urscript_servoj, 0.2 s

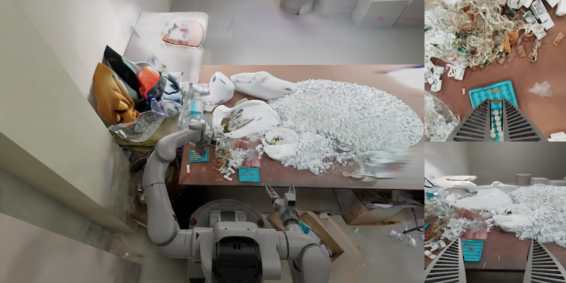R joints -144 5 8 -167 4 -25 7, 349 -260 198, 92 0 -39, 0 -100 -1, 119. L joints -28 21 132 -66 -38 20 -50, 629 158 42, 12 -2 -99, -97 21 -12, 19. Camera -131 50 1296, 57 3 -82, 2 -100 -3
servoj([-2.5195, 0.0842, 0.1422, -2.9115, 0.0706, -0.4347, 0.1217]) # right
rq_move(3) # right
servoj([-0.4946, 0.3585, 2.3005, -1.1476, -0.6661, 0.3502, -0.8759]) # left
rq_move(214) # left

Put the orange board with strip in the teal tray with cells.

rq_move(1) # right
servoj([-0.4757, 0.3531, 2.2929, -1.1322, -0.6784, 0.3671, -0.8654]) # left
rq_move(219) # left
